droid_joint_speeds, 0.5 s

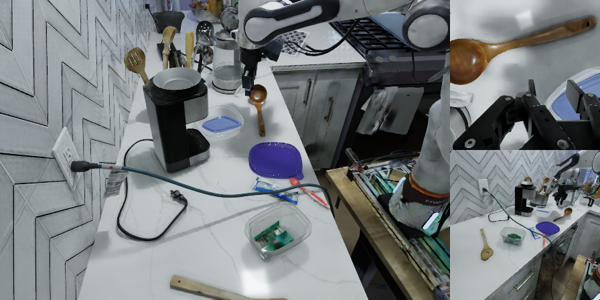R joints -26 15 -22 -100 7 114 -22, 442 -449 126, -2 1 -100, 47 88 -1, 42. Camera 730 491 688, -15 -74 -66, -98 21 0

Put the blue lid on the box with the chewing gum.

[0.04, -0.08, 0.15, -0.07, 0.06, 0.04, -0.51, 0.53]
